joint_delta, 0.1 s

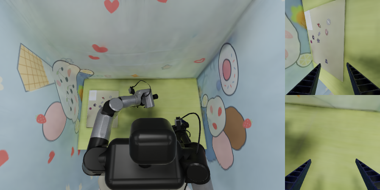R joints 47 -22 13 -143 -7 31 -88, 247 -225 108, 80 12 -58, 16 -99 2, 103. L joints -86 13 -96 -60 70 104 18, 375 165 99, 10 71 -70, 0 -70 -71, 62. Camera 36 5 1230, 35 0 -94, -2 -100 -1

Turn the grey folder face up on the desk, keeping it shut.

done
